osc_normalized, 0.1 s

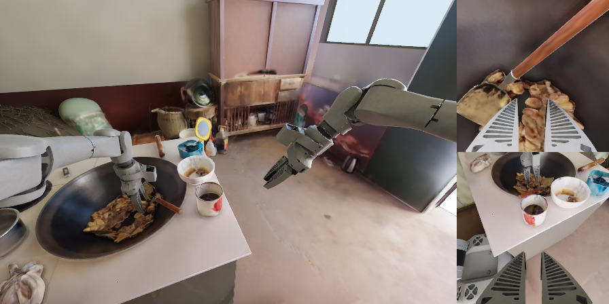R 530 -120 186, 8 52 -85, 99 -15 0, 30. L 609 402 -31, 6 1 -100, -98 -19 -6, 53. Base. Camera 46 23 621, 84 0 -55, 0 -100 2

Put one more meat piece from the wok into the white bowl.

[0.000, 0.000, 0.000, 0.000, 0.000, 0.000, 0.46, 0.019, 0.001, -0.017, 0.002, -0.007, -0.002, 0.10, 0.000, 0.000, 0.000]
